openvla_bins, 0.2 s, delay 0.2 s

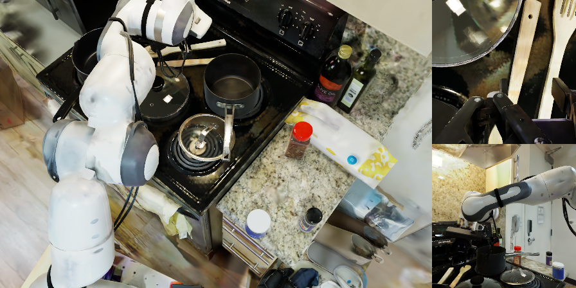R -103 -309 1184, -2 27 96, -26 -93 25, 54. Camera 1003, -1 -45 -89

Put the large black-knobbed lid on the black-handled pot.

114 139 111 127 128 106 243
